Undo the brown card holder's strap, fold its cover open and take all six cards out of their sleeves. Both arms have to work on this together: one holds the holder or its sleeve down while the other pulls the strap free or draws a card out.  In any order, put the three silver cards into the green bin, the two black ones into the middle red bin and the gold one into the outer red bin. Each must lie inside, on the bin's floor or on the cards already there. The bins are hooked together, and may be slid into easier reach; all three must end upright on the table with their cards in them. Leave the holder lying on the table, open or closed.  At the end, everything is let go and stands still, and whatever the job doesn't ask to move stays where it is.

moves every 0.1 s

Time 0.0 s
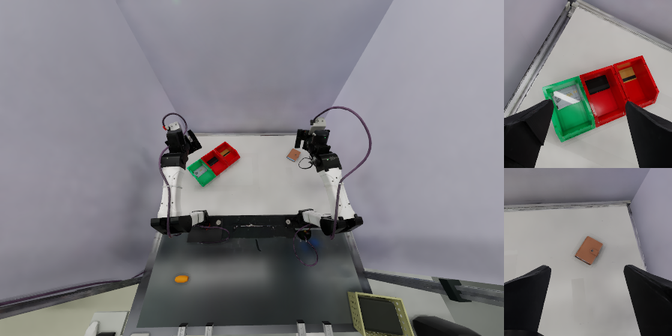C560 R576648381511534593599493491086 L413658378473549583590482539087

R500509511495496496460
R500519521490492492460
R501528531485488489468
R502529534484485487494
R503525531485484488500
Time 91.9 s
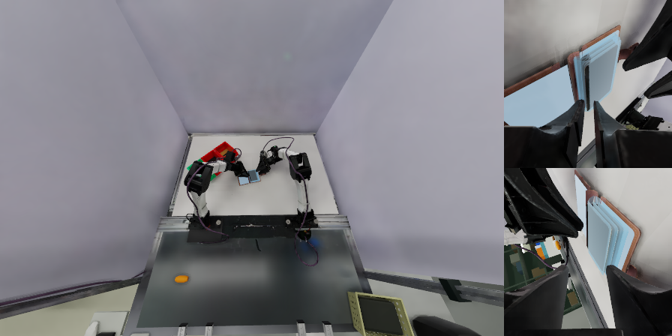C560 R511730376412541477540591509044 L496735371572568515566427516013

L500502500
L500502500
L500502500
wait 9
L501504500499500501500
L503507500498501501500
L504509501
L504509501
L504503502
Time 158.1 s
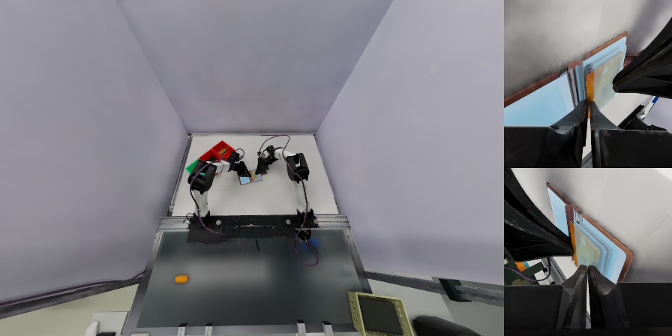C560 R508737377421558479556581515000 L500739372569571516569430517004

R519546495500500485500 L478499492497500502497
R519546496500500485500 L476499492497500502498
R519547496500500485500 L475500491497500502498
R519547496500500485500 L476501492497500503499
R519547496500500485500 L479501493496500503499
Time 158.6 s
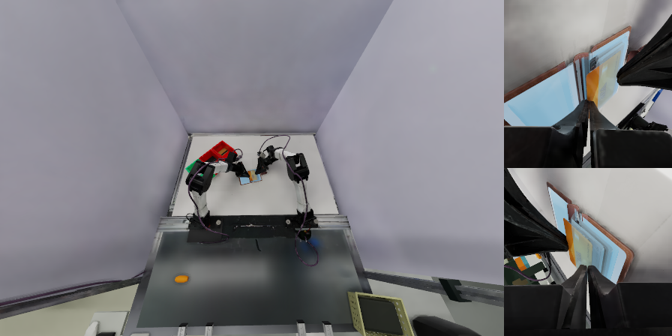C560 R508737377421558479556581515000 L497738371569570516568429516002

R519547496500500485500 L482502494496500503499
R519547496500500485500 L484502494496500503499
R519547496500500485500 L485502495496500503499
R519547496500500485500 L486502495496500503514
R519547496500500485500 L486502495497499503512
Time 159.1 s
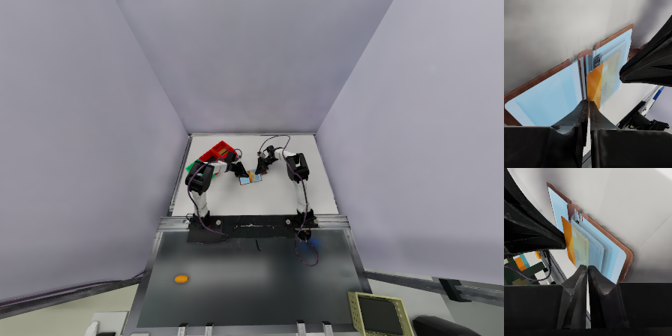C560 R508737377421558479556581515000 L495738371569571515569430517008

R519547496500500485500 L488501496497499503510
R519547496500500485500 L495499499
R519547496500500485500
R519547496500500485500 L502498501
R519547496500500485500 L501498502503500492500
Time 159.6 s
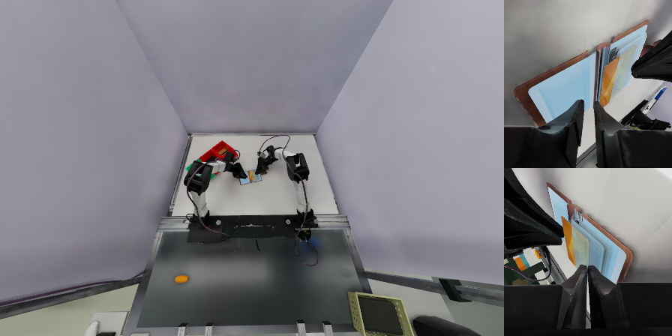C560 R508737377421558479556581515000 L492739369567573513570432519014

R519547496500500485500 L499499501505500485500
R519547496500500485500 L498499501507499478500
R519547496500500485500 L498499502507499474500
R519547496500500485500 L500499503506499480500
R519547496500500485500 L503500504504500487500
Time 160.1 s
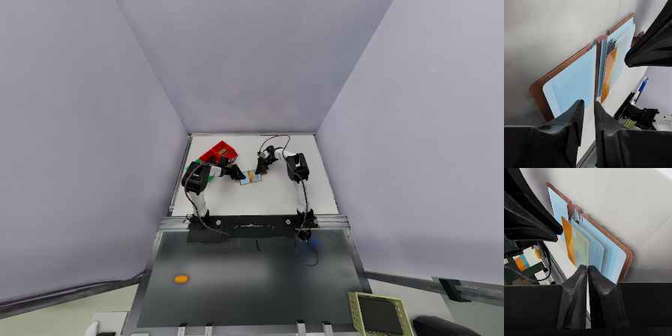C560 R508737377421558479556581515000 L489738369580557519555418515013

R519547496500500485500 L506500504502501492500
R519547496500500485500 L506500503501501494500
R519547496500500485500 L505501501499501495500
R519547496500500485500 L505501500499501495500
R519547496500500485500 L504502499498501496500
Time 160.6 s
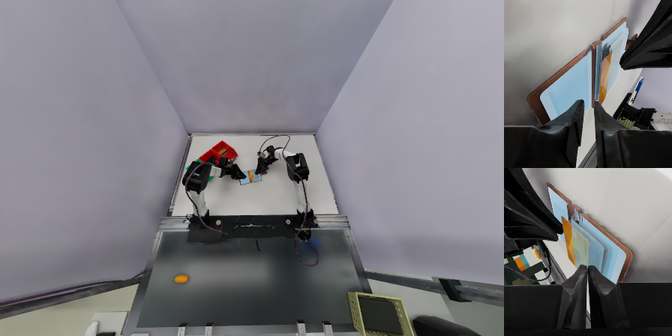C560 R508737377421558479556581515000 L490738370582553520551415513013

R519547496500500485500 L502501499499501497500
R519547496500500485500
R519547496500500485500
R519547496500500485500
R519547496500500485500
R519547496500500485500 L504501501500501501500
R519547496500500485500 L509501502501502500500
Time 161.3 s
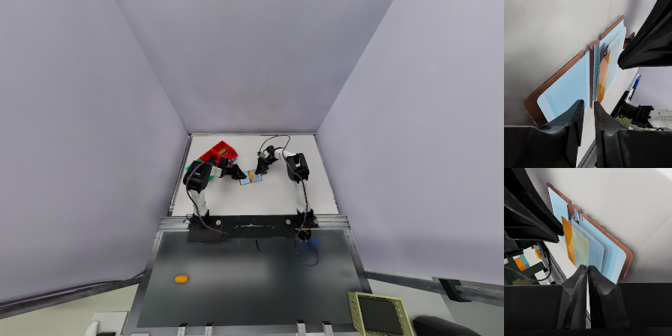C560 R508737377421558479556581515000 L491738370584551519549414513013

R519547496500500485500 L512500503501503500500
R519547496500500485500 L514500504502503500500
R519547496500500485500 L514500506502503501500
R519547496500500485500 L514500505503503502500
R519547496500500485500 L514500506503503502500
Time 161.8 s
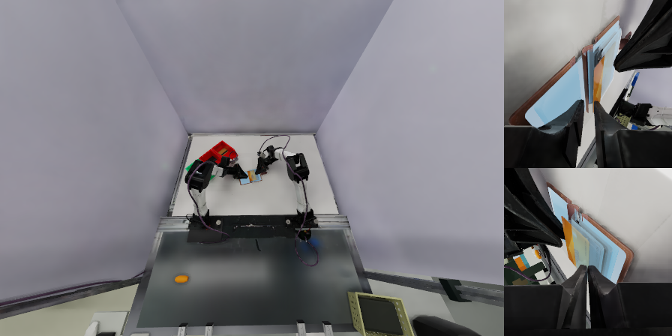C560 R508737377421558479556581515000 L494738370586549516548413512013

R519547496500500485500 L514500506503503502500
R519547496500500485500 L511500506503502502500
R519547496500500485500 L509500505502501502500
R519547496500500485500 L506500504502500503500
R519547496500500485500 L505499505502500503500
R519547496500500485500 L505500505502500503500
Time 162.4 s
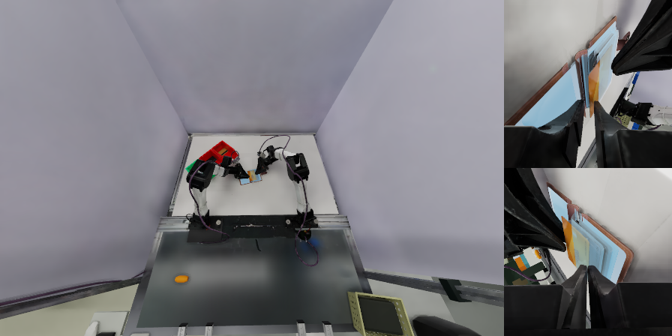C560 R508737377421558479556581515000 L496738371586549515548413510013

R519547496500500485500 L504499505502500502500
R519547496500500485500 L504499505502500502500
R519547496500500485500 L501500503
R519547496500500485500 L500501502
R519547496500500485500
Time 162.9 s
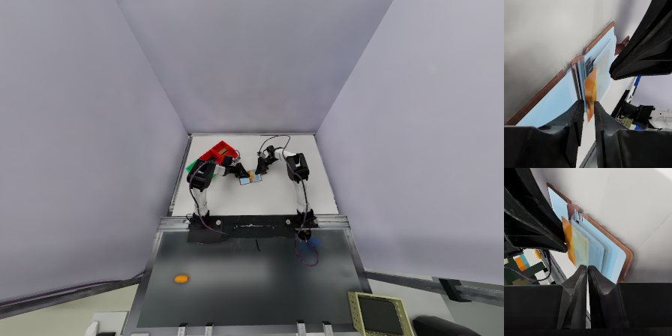C560 R508737377421558479556581515000 L497738372585551516550414510013

R519547496500500485500
R519547496500500485500
R519547496500500485500
R519547496500500485500 L500499500501500500495
R519547496500500485500 L501499500501500500495
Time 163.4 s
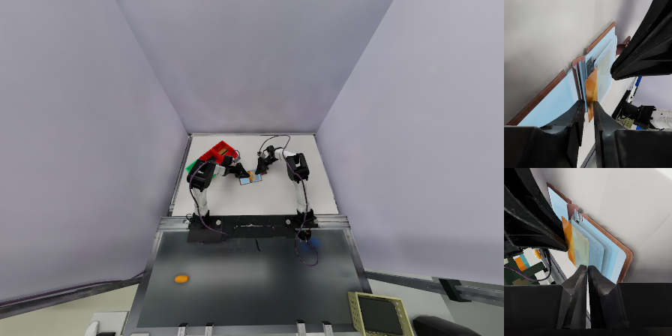C560 R508737377421558479556581514000 L497738372585551516550414509010

R519547496500500485500 L500499500500500500493
R519547496500500485500 L500500500500500500495
R518547496500500485500 L500500500500500500495
R518547496500500485500
R518547496500500485500
R519547496500500485500
R519547496500500485500 L496500499500500500504
R519547496500500485500 L492500498
R518547496500500485500 L484500496
R518547496500500485500 L478500492
R519547496500500485500 L471500490
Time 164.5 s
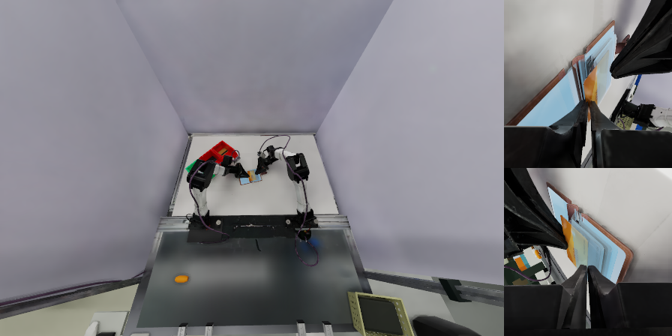C560 R508737377421558479556582514000 L496738371585550515549413508005

R519547496500500485500 L469500489
R519547496500500485500 L471500490
R519547496500500485500 L480501491
R518547496500500485500 L487502492
R518547495500500485500 L488493492
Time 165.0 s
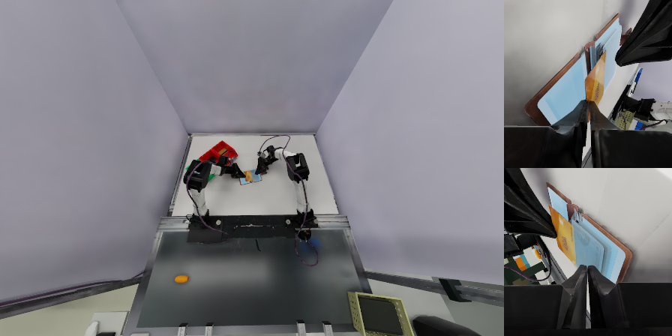C560 R508737377421558479556582514000 L490737371586549515548413508004

R518547495500500485500 L487484491
R518547496500500485500 L487485492
R518547496500500485500 L490488493
R518546495500500485500 L493494495499499500504
R518546495500500485500 L495497495
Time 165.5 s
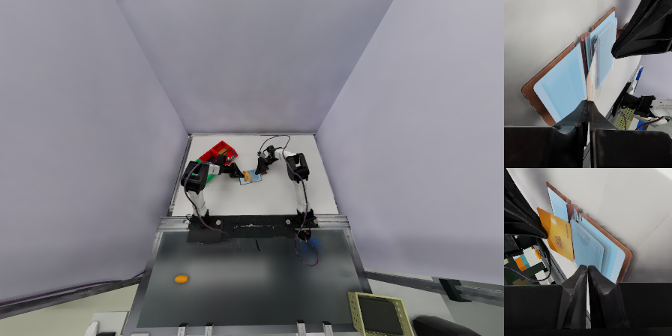C560 R508737377421558479556581514000 L488734370585550515550414507002

R518547496500500485500 L495496496
R518546496500500485500 L495496496
R518547495500500485500 L496496497500499500504
R518547495500500485500 L497496499
R518547496500500485500 L499497500
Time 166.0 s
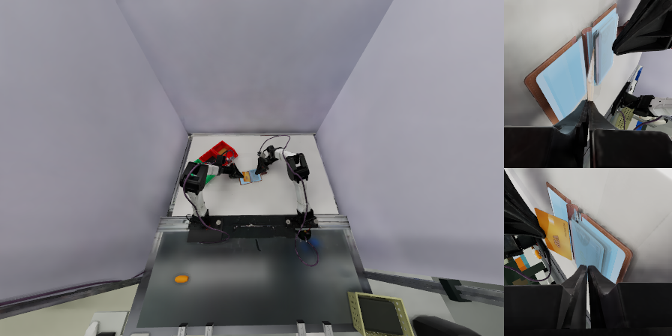C560 R508737377421558479556581514000 L487734369585551515550414509001

R518546496500500485500
R518547495500500485500
R518546496500500485500
R518546496500500485500
R518547495500500485500
R518547495500500485500
R518546495500500485500 L498484502
R518547495500500485500 L495468503501501500500
R518546495500500485500 L494464507509503503500
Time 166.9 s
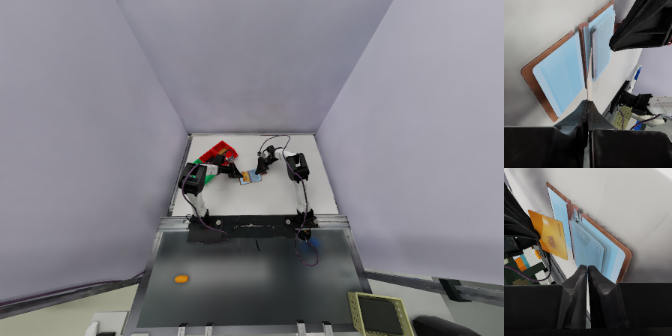C560 R508737377421558479556581514000 L486730368584551516551414509001

R518547496500500485500 L494466513517506505500
R518546496500500485500 L494478515522508507500
R518546496500500485500 L493489515523509509500
R518547495500500485500 L491493517524509510500
R518547495500500485500 L489490521525509511500
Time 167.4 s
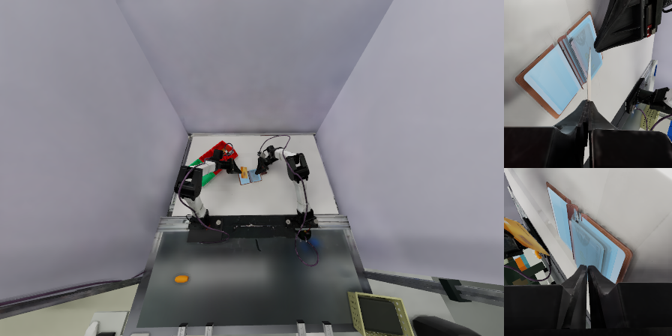C560 R508737377421558479556581514000 L483723372583553520556419483000

R518547495500500485500 L489486523527509511500
R518547495500500485500 L488484525528509512500
R518547495500500485500 L488486524528509513500
R518547495500500485500 L487487524527509513500
R518546496500500485500 L486487524526510514500
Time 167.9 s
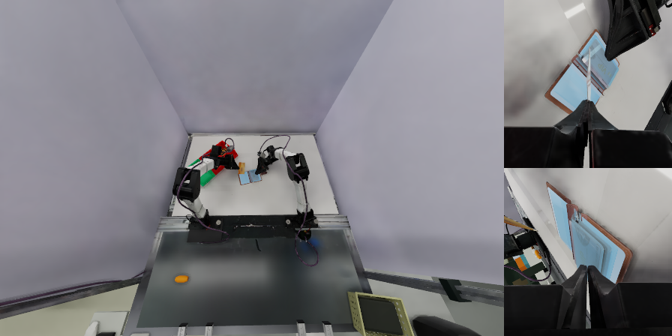C560 R508737377421558479556581514000 L479719379578556528562437453000

R518546496500500485500 L485486525526510514500
R518547496500500485500 L485485526526510515500
R518547495500500485500 L485485525526511515500
R518546496500500485500 L485485525525511516500
R518546496500500485500 L484485525525511516500
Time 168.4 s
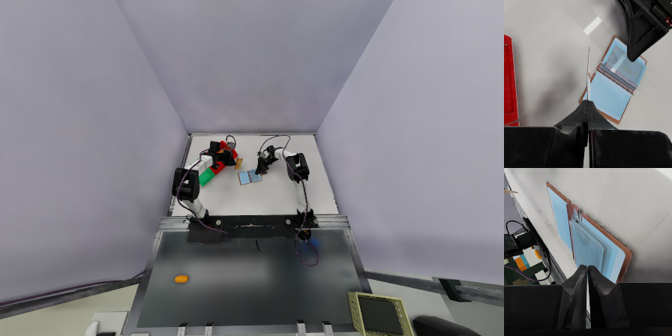C560 R508737377421558479556581514000 L474715386573559534562464431000

R518547495500500485500 L483486525524511517500
R518547495500500485500 L483486525524511518500
R518546496500500485500 L483485525523512518500
R518547495500500485500 L483485526523512518500
R518546495500500485500 L482486525522512519500
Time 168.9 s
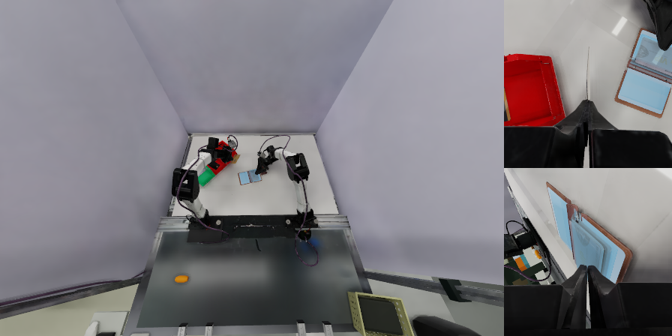C560 R508737377421558479556581514000 L468711393567562541555496416000

R518547495500500485500 L482488525521512519500
R518546496500500485500 L482490525519513520500
R518546495500500485500 L482491525519513520500
R518546496500500485500 L481495525517513521500
R518546495500500485500 L481503524515513522500
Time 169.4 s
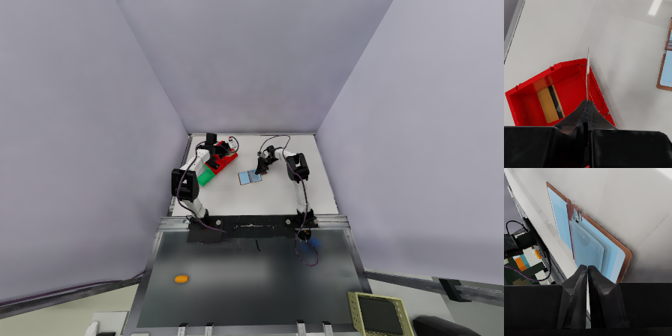C560 R508737377421558479556581514000 L462706400560565547538528412000

R518546495500500485500 L481507524513514523500
R518546496500500485500 L482509524512515523500
R518547496500500485500 L482508523511515523500
R518547495500500485500 L482508523511515523500
R518546495500500485500 L482508522510516523500
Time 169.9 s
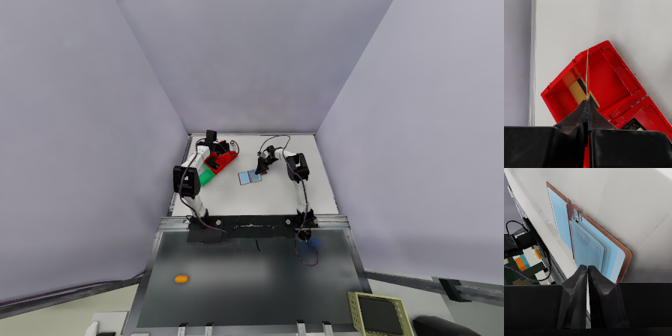C560 R508737377421558479556581514000 L456707407551572548512549414000

R518546496500500485500 L482508521510516523500
R518546495500500485500 L483508520509517523500
R518547495500500485500 L483508519508516522500
R518547495500500485500 L488507515506512517500
R518547495500500485500 L489507514505512516500
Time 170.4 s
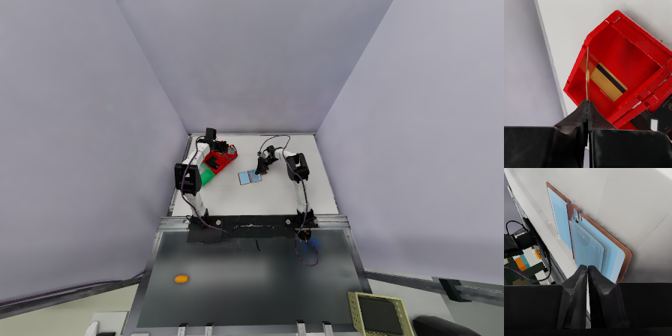C560 R508737377421558479556581514000 L451707412542577548483559421000

R518547495500500485500 L490507512504511515500
R518546496500500485500 L491506513504511515500
R518546496500500485500 L490506513503510514500
R518546495500500485500 L490506512503510514500
R518546495500500485500 L490506512503509513500
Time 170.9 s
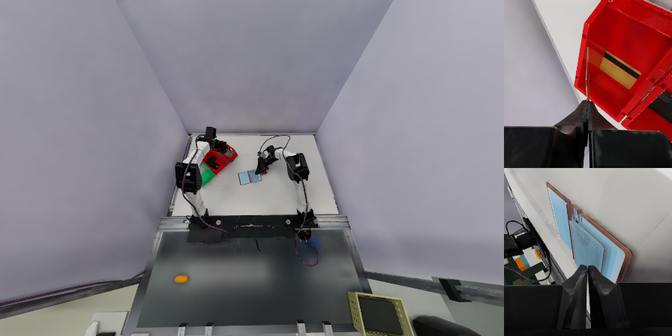C560 R508737377421558479556581514000 L448706415537579548463560429000

R518546495500500485500 L491507510502508512500
R518546495500500485500 L494508508501505509500
R518546495500500485500 L496508507499503506500
R518546495500500485500 L497508506499501503500
R518546495500500485500 L498508506
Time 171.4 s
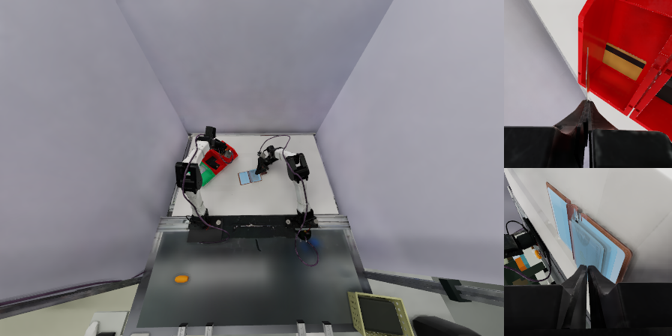C560 R508737377421558479556581514000 L447706416534581548454559434000

R518546495500500485500 L498508505
R518546495500500485500 L499508505
R518546496500500485500 L499507504
R518546495500500485500 L499504503
R518546495500500485500
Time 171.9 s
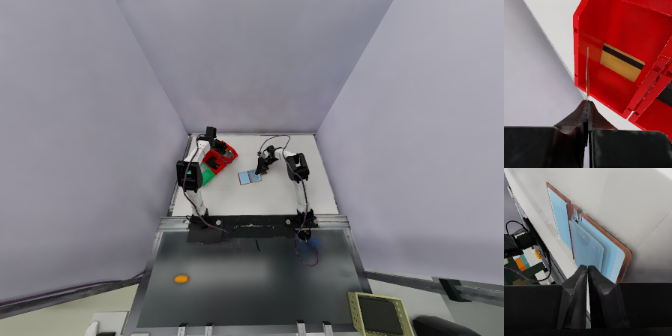C560 R508737377421558479556581514000 L446709418533582547453557433000

R518546495500500485500 L500498501
R518546495500499485500
R518546495500499485500
R518546495500500485500
R518546496500500485500
R518546496500500485500 L500515499
R518546495500500485500 L500531499
R518546495500499485500 L500531499
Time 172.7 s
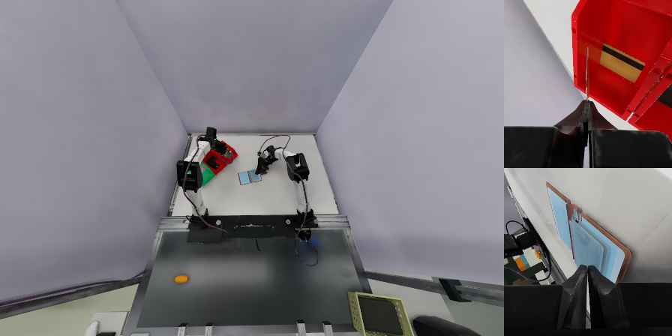C560 R508737377421558479556581514000 L446712417533582547453557432000

R518546495500499485500 L500536500
R518546495500500485500 L501533503
R518546496500499485500 L501534504
R518546496500499485500 L500538502
R518546495500500485500 L500532503
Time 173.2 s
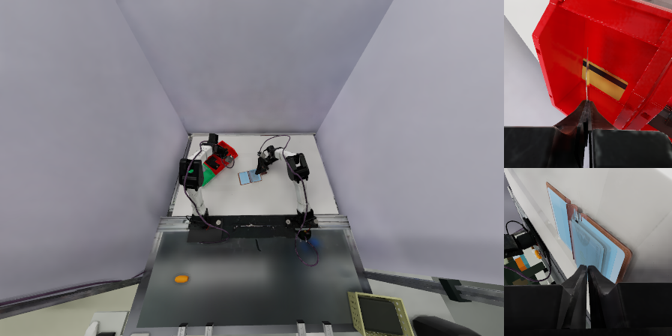C560 R508737377421558479556581514000 L446725417533583545453556431000

R518546496501499485500 L500525503
R518546496501499485500 L501514503
R518546495500500485500 L501507503
R518546496500500485500 L500505501501499500516
R518546496500499485500 L500506499500499500516
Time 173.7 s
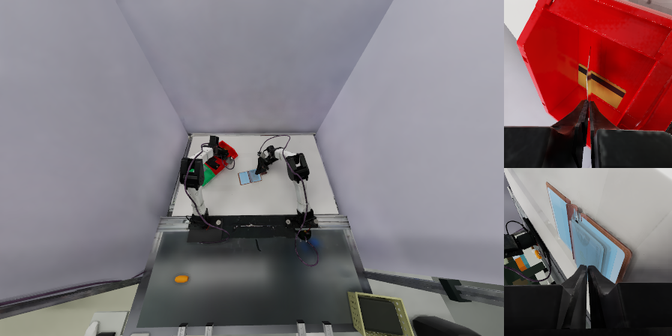C560 R508737377421558479556581514000 L446728418533582547453558433009

R518546495500499485500 L500506498500499500513
R518546495500499485500 L500507497
R518546496500499485500 L500508497
R518546496501499485500 L500507496
R518546497501499486500 L499503492
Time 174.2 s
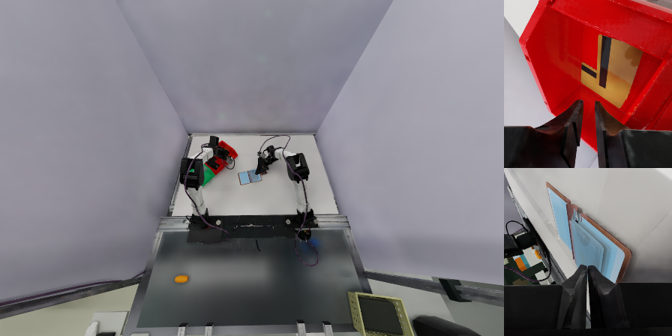C560 R508737377421558479556581514000 L446728419533581549454559434015

R517546497501499486500 L497498490497500500500
R518546496501499485500 L496489487497500500500
R518546496500499485500 L495480485496500500500
R518546496500499485500 L494464484497500500500
R518546496500499485500 L493449485
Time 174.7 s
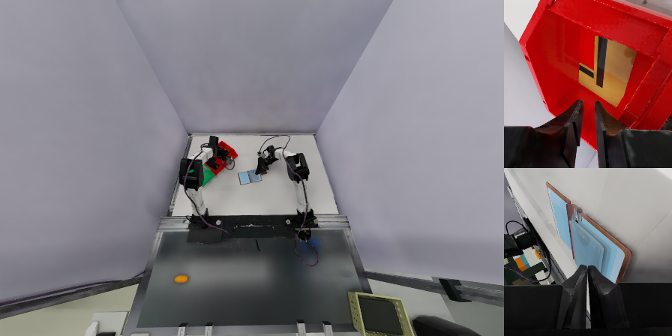C560 R508737377421558479556581514000 L445727416532583546454556432015

R517546496501499486500 L499451488498495494495
R517546496501499486500 L506455492499490488495
R517546496501499485500 L513464492499485483500
R518546496500499485500 L519471491498483480500
R518546495500499485500 L524474490497483478500
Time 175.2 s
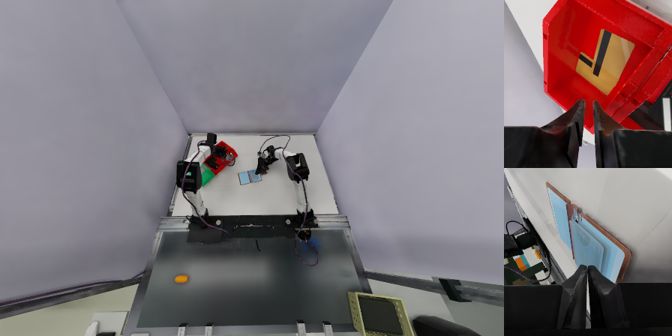C560 R508737377421558479556581514000 L445720412533582546472555421011

R518546496500499485500 L527474489497484477500
R517546496501499485500 L530474490498484476500
R517546496501499486500 L530474491498484475500
R518546496501499486500 L530474491498484475500
R518546496500499485500 L530473492498485475500
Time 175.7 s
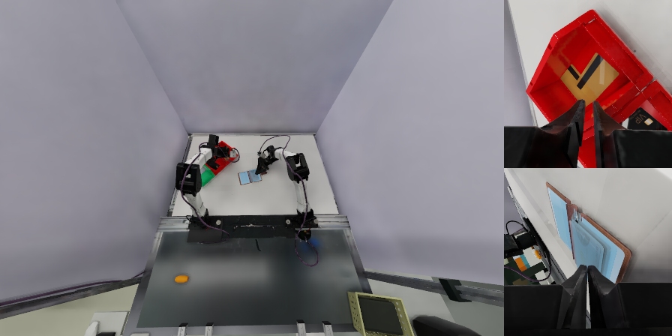C560 R508737377421558479556581514000 L451719407540579547504550413011

R518546495500499485500 L531473491497485475500
R518546496500499485500 L532472491496486475500
R517546496501499486500 L533473490496486474500
R517546496501499486500 L533474490496486474500
R517546496501499485500 L533478488494487475500
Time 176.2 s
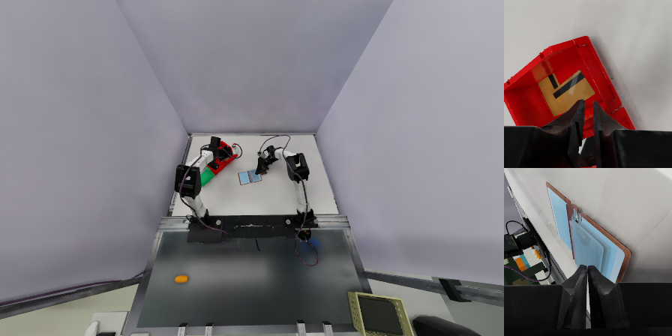C560 R508737377421558479556581514000 L459719401547574547533535412011

R518546496500499485500 L533478489493488476500
R518546495500499485500 L533480490492488476500
R518546496500499485500 L532482489491488476500
R517546496501499485500 L532484488490488477500
R517546496501499486500 L532484488490489477500
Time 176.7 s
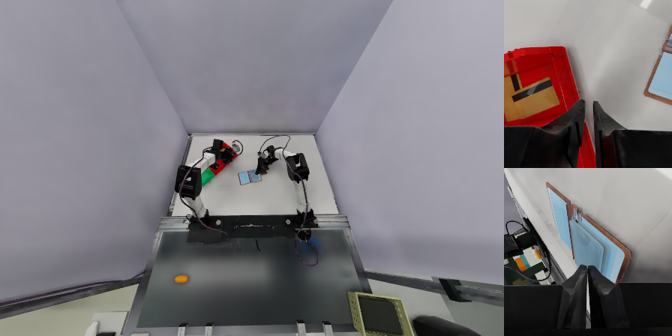C560 R508737377421558479556581514000 L467722396554572544555510417011

R517546496501499486500 L533484489490489478500
R518546496500499485500 L533485489489489478500
R518546495500499485500 L532486489489489479500
R518546495500499485500 L532488489488490479500
R517546496501499485500 L531490488487490480500
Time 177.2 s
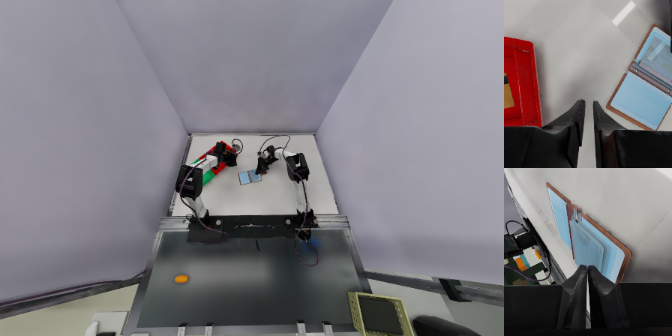C560 R508737377421558479556581514000 L474725390560570540569482430011

R517546496501499485500 L531492489486490480500
R517546496501499486500 L531494489485490481500
R518546496500499485500 L530497488484490481500
R518546496500499485500 L529500487483490482500
R518546496500499485500 L529502487482491483500
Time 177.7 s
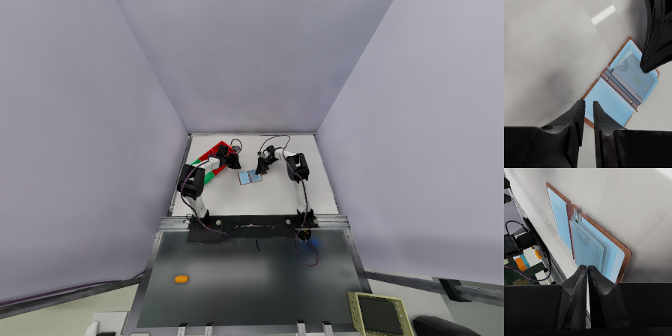C560 R508737377421558479556581514000 L481728384565568536574456449011

R517546496501499485500 L529501488482491483500
R517546496501499486500 L529500489482491484500
R517546496501499486500 L527501487481491484500
R518546496500499485500 L527501487481491484500
R518546495500499485500 L526501488481491485500
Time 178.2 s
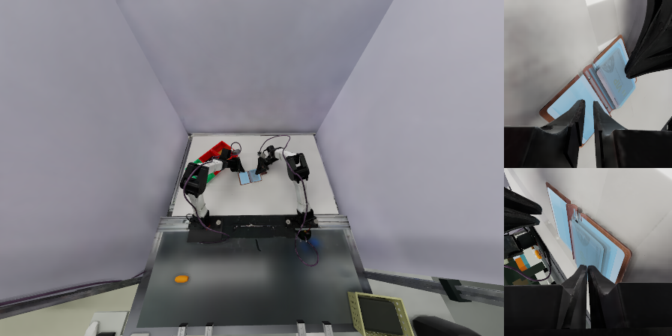C560 R508737377421558479556581514000 L488733379569567528573436476011

R518546495500499485500 L526501488481491486500
R517546496501499485500 L522495493487494488500
R517546496501499485500 L520495493488495489500
R517546496501499486500 L518494494490496490500
R517546496500499485500 L518496494490496490500
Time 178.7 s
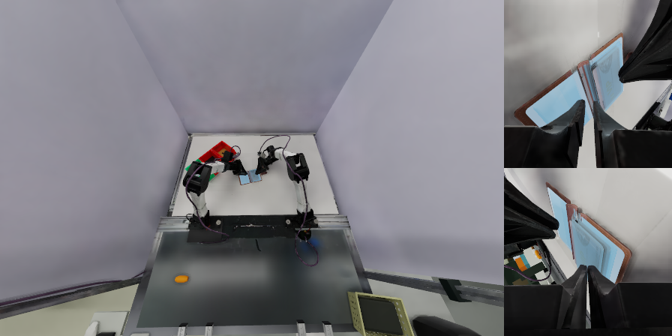C560 R508737377421558479556581514000 L492736375571566523568427500011

R518546496500499485500 L516495495493498492500
R518546496500499485500 L515494495494499492500
R517546496501499485500 L514493496495499492500
R517546496501499486500 L514494495495499492500
R517546496501499486500 L515496494494499492500
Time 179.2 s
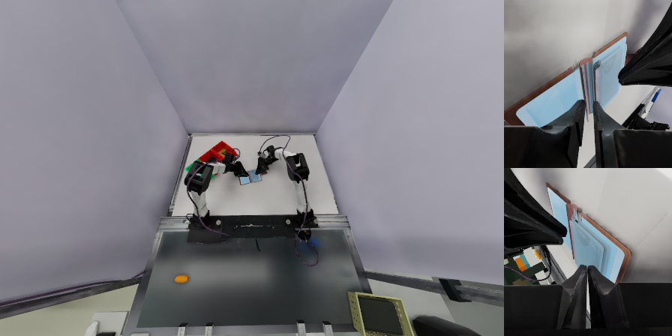C560 R508737377421558479556581514000 L495738373572566521565425513011

R517546496500499485500 L515496494494500492500
R518546495500499485500 L513493497497501493500
R518546495500499485500 L511492498499502494500
R517546496501499485500 L509491499501503495500
R517546496501499485500 L509491499502504496500
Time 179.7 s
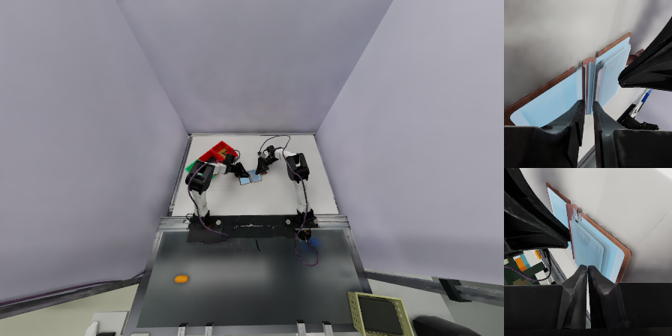C560 R508737377421558479556581514000 L496739372573565519562424520011

R517546496501499485500 L508491499503504496500
R518546496500499485500 L508491499503504496500
R518546496500499485500 L508492500503504496500
R517546496500499485500 L506493500503503497500
R517546496501499486500 L503495501502502498500
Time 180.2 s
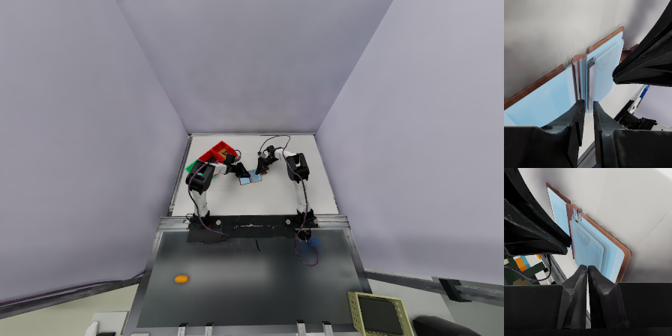C560 R508737377421558479556581514000 L498738372576563518560422518011

R517546496501499486500 L501496502
R517546496501499485500 L500498502
R518546496500499485500 L500498503
R518546495500499485500 L500498503
R518546496500499485500 L500498503
R517546496501499485500 L500498503
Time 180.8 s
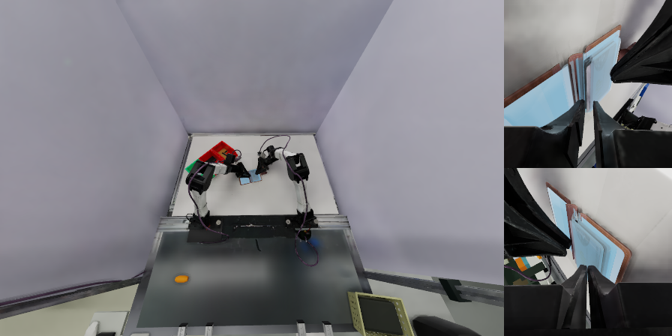C560 R508737377421558479556581514000 L498737372577562517559421517011

R517546496501499486500 L500499502
R517546496501499485500 L499500501
R517546496501499485500 L499500501
R518546495500499485500
R518546495500499485500 L500503500
R517546495500499485500 L500507499498500501500
R517546496501499485500 L500509499
R517546496501499485500 L499509499
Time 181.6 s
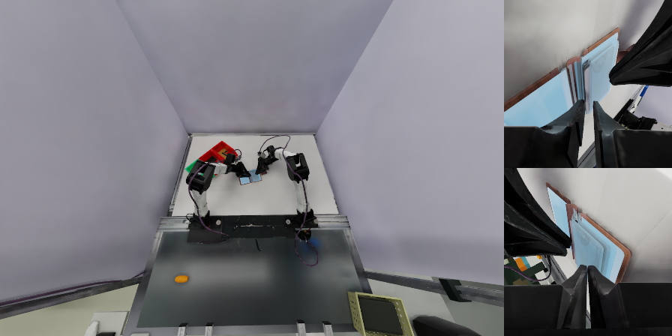C560 R508737377421558479556581514000 L499738372577562517560421517011

R517546496501499485500 L499507499
R517546496500499485500 L499504500
R518546496500499485500 L499503500
R518546496500499485500 L499503500
R517546496501499486500 L500503500
R517546496501499486500
R517546496501499485500
